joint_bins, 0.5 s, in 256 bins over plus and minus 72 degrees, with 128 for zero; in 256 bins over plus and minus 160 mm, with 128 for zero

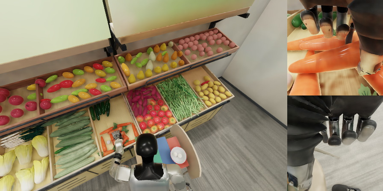R joints 0 -12 -14 47 -4 -1 -5, -48 -278 147, 27 54 -80, -2 83 56, 72, tips -17 -65 142, -16 -158 135, 5 -90 99, 16 -92 90, 31 -99 81. L joints -42 35 -10 20 54 27 -4, 340 264 296, 19 -2 -98, 88 44 16, 47, tips -19 77 139, -18 138 134, -3 95 93, 11 100 86, 25 101 78. Camera -73 7 1411, 63 1 -78, -3 -100 -3

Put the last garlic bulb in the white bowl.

128 128 128 128 128 128 128 255 128 128 128 128 128 128 128 128 128 128 128 128 128 128 128 128 128 128 128 128 128 128 183 128 128 128 128 128 128 128 128 128 128 128 128 128 128 128
